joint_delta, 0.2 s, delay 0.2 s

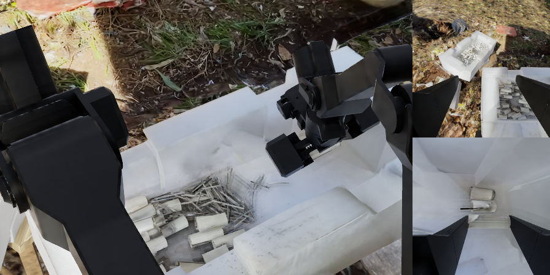R joints -20 119 66 -13 12 -19, 400 -334 43, 31 -33 -89, -11 -94 32, 55. L joints 0 69 75 -45 0 -1, 350 154 364, 77 1 -64, 2 -100 1, 86. Camera -127 209 850, 59 -35 -73, -51 -86 0

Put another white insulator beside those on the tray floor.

R498506497510501500490
